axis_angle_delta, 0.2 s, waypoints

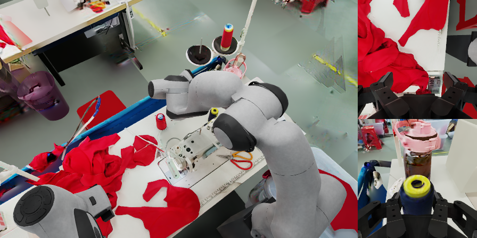R 636 -418 101, -12 -86 -50, -99 13 0, 45. L 324 265 297, -3 1 -100, -100 0 3, 85. Camera 143 91 1037, 40 -28 -88, -57 -82 0

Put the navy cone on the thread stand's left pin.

right position: -0.3 0.1 0.4; rotation: 0.43 0.00 -0.90 0.3; gripper: 0.5
